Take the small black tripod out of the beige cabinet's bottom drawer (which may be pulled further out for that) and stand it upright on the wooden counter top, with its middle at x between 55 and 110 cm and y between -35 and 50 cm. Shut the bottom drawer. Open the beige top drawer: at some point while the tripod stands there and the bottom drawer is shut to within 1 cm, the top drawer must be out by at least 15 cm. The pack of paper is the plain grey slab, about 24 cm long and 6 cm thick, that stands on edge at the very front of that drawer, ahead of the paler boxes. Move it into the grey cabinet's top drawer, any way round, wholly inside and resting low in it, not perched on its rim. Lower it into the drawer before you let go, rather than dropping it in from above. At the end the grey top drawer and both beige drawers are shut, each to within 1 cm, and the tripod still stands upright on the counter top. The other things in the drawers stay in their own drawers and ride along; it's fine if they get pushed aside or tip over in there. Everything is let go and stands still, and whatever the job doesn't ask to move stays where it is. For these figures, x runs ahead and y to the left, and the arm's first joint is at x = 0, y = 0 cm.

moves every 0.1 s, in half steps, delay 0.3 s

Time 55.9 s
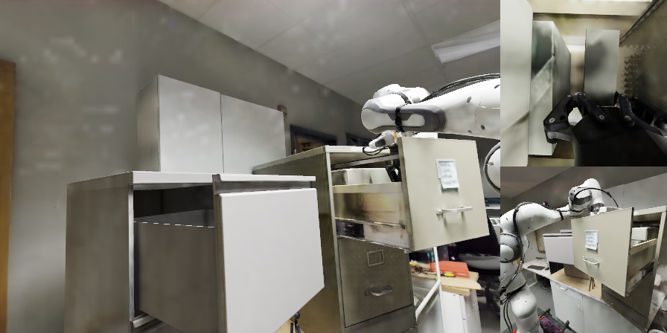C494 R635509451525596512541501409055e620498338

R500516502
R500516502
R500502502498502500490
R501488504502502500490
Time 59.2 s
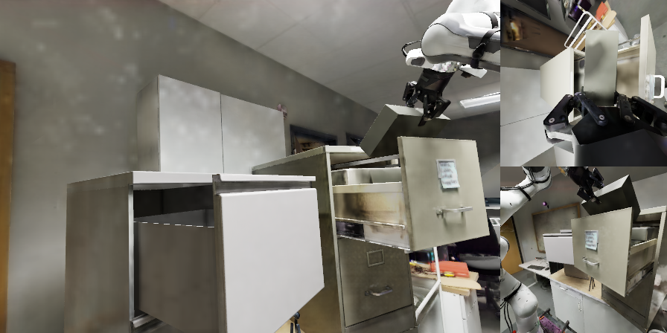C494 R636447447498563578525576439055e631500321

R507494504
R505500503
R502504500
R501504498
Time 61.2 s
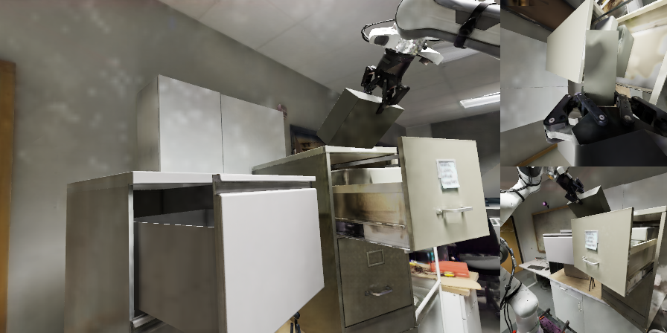C494 R590440433482562576539576447055e626499321

R339542437488488494490
R342552440488488493490
R344558440488490493490
R349562441489490490490
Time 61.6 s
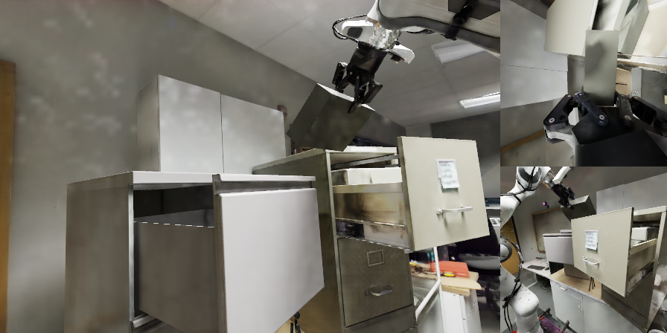C494 R565443422474565571546573450055e622498321

R352564440489490490490
R356566439489492488490
R358566439489492486490
R368572447488494484490
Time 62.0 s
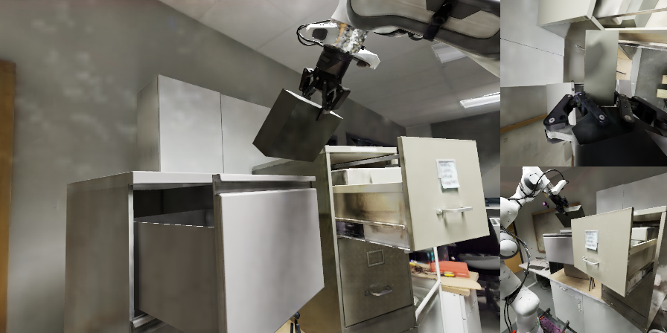C494 R539451412469570564555568451055e617497323

R376574455488496482490
R396586469489500478490
R412596482488504474490
R434606497487508470490
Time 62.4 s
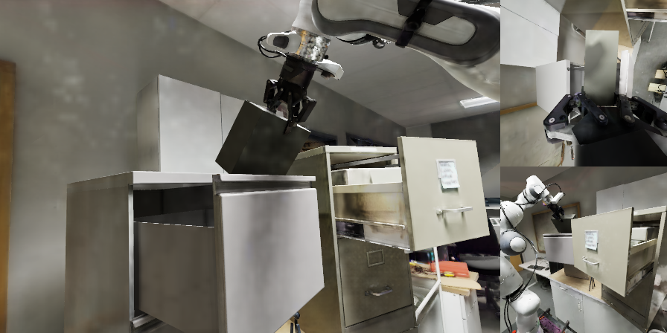C494 R515463402467577554564561453055e609497326

R450610507486510468490
R472610519486510466490
R486608526486512466490
R500608527487512464490
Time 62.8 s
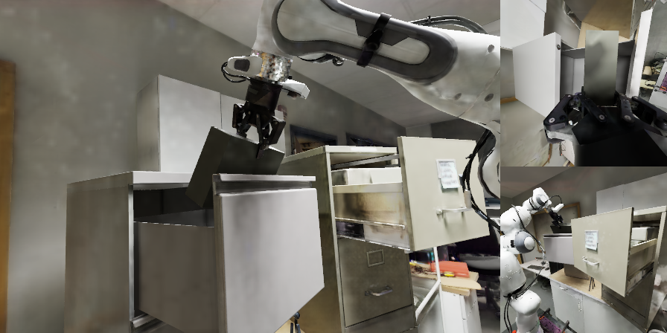C494 R498481398475586545573547450055e600498333

R508606527487512464490
R517604519487512462490
R525600511487512462490
R533594502489510463490
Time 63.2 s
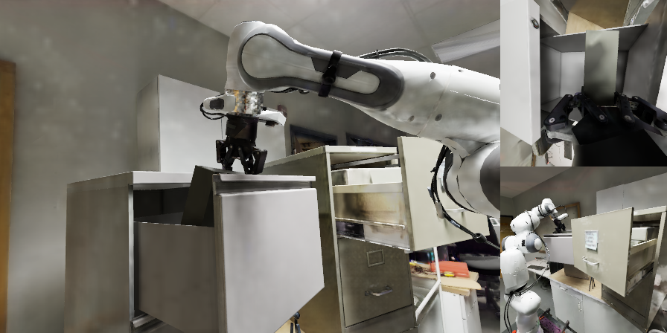C494 R492500403488593535579530446055e592500339

R540590495489508463490
R547578489492508465490
R552570484492508467490
R556552483496508472490
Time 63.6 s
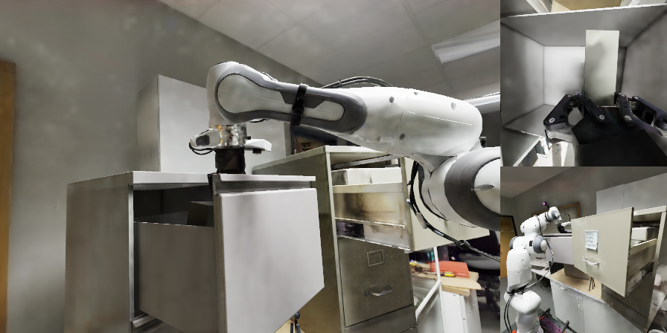C494 R489518405502597526581514443055e585503344

R556538483501508479490
R558526482502508483490
R559524482505508485490
R560520484505508486490
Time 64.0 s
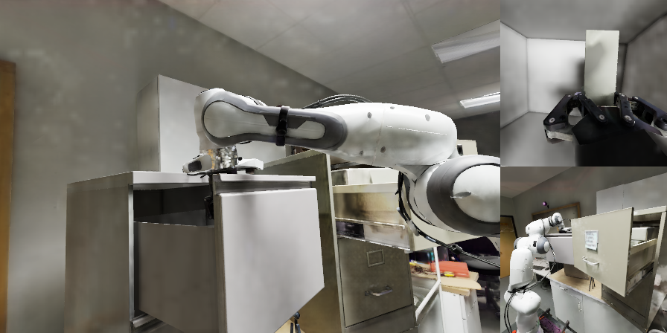C494 R489529405510597520582504443055e582505347

R560516486505508486490
R560516486505508486490
R558516486503508485490
R558516486503508485490
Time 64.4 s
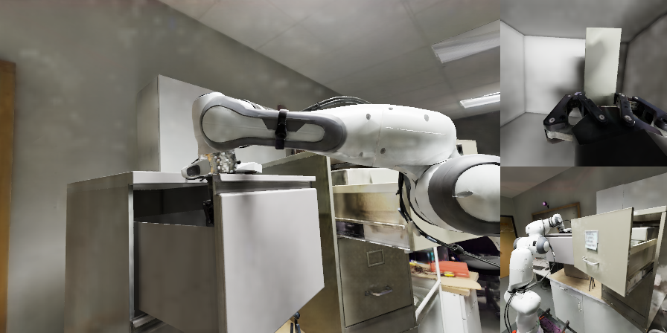C494 R489530405510597521582504443055e583505346

R558516486503508485490
R558516486503508485490
R553516488503508485490
R540516488501504487490
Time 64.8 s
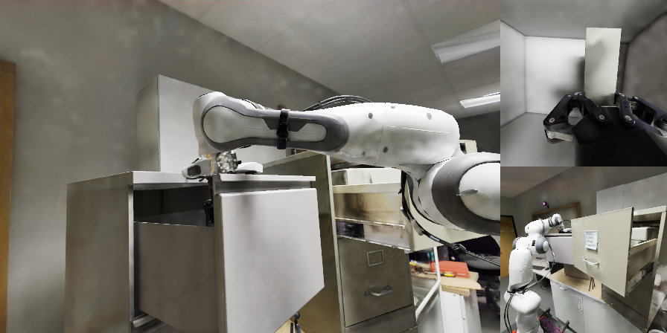C494 R489530405510597522582504443055e584504345

R527516492500502490490
R515516494500500492490
R508516498498500492490
R502516500499500494490
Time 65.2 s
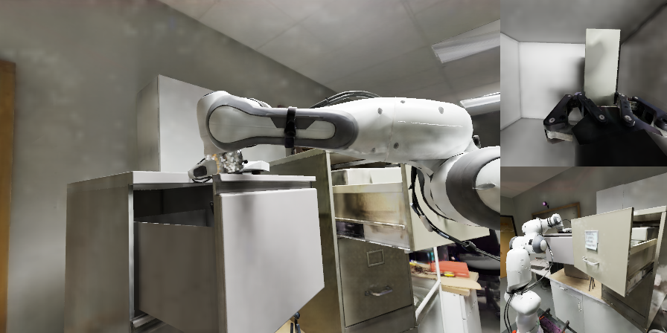C494 R495530403513597523580503440055e587502343

R500516500497500495490
R500516500497500495490
R500516500497500495490
R500516500497500495528
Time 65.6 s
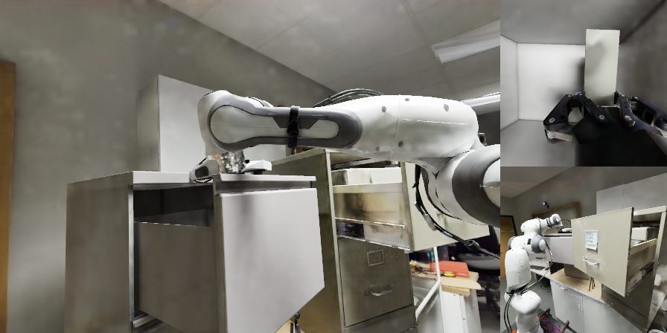C494 R496530403514596523580503440055e588502342

R500516500497500495528
R500516500497500495528
R494514501497500497521
R487510505498498500512
R484504504
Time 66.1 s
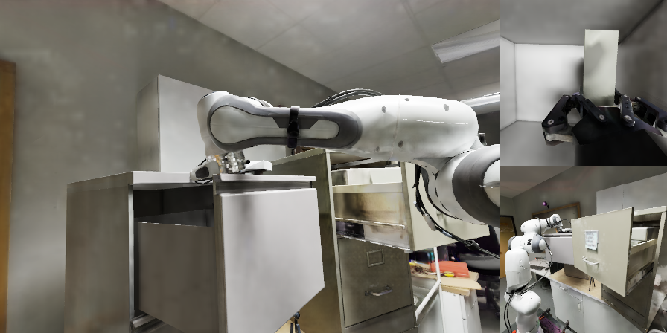C494 R498531403517596522580500440070e588502342

R482500504
R484496504
R484496504
R484496504
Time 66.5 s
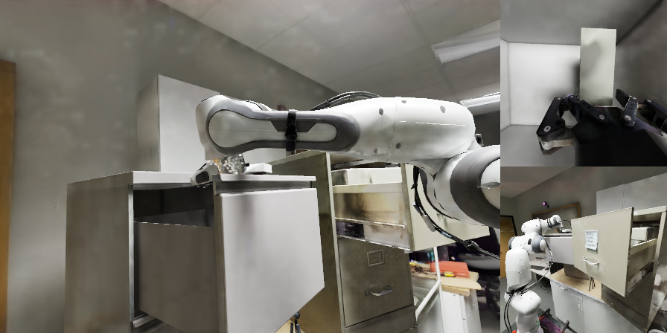C494 R498532403518596522580498440082e588502343

R486498503
R488498503
R492500502
R496486501
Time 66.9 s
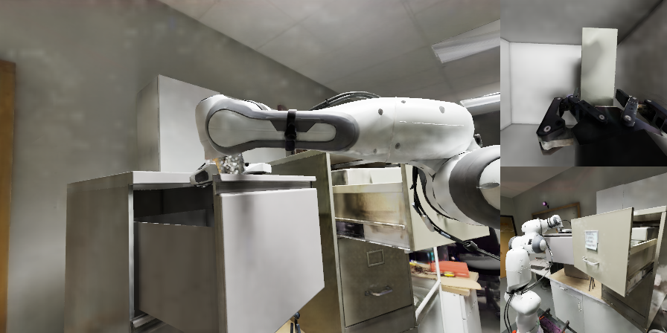C494 R497532403517596522580499440082e587502343

R498470500500500502500
R495440505503500505500
R496416507506500509500
R486394520515498519500
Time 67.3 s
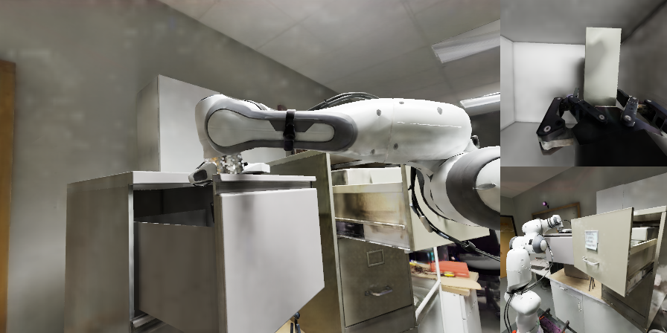C494 R495531404515596522580501440082e586503344

R474382531522496532500
R480376527523494538495
R490374521524492542495
R527368494519494539484
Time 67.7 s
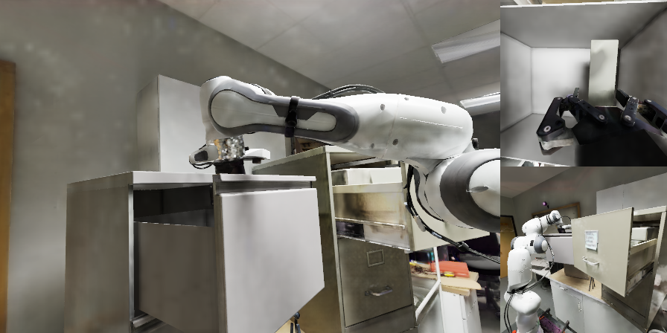C494 R492517406505596528580513442082e586503344

R556364468513496536487
R584370439508496535475
R602380425508496535484
R623418410508496535466
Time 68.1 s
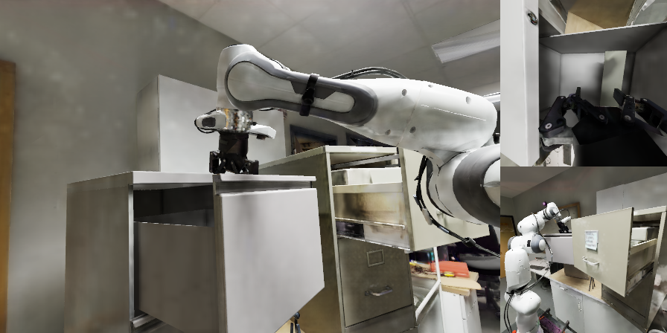C494 R490497408483591538577536447065e592501340

R639456402510494535474
R656502396510496535465
R668536391511496537474
R652574405510496535471
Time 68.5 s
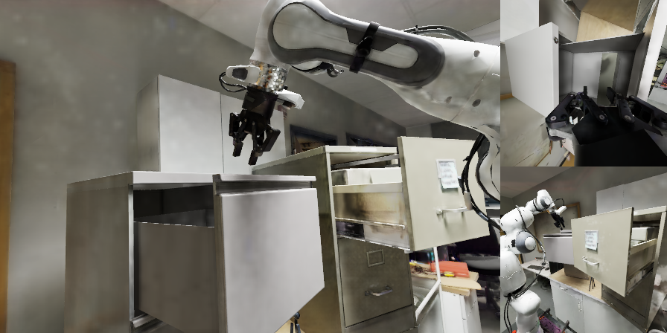C494 R502476397464583542570554453038e608499327

R631604420507496531480
R591650450507496529489
R555676473505496530500
R529694491504494528500
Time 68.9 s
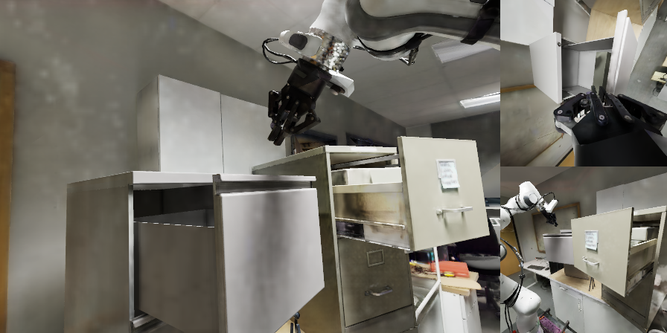C494 R521474382449572547560569459002e633504307

R516700500504494526500
R506668507503496522500
R501632512500498516500
R495586514497498513500
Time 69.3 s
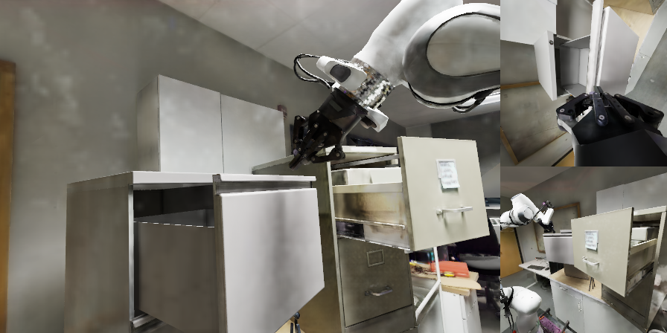C494 R524494380439562549552578465000e651515295

R490554517496498509500
R486536518494498508500
R484528518493498504500
R480526521493498504500
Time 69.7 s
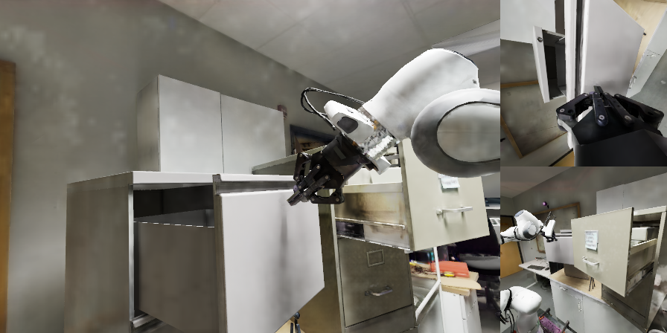C494 R522507382436557551547582468000e656520292

R478524522492500502500
R473522527493500504500
R467520532495500503500
R442520551495500505500
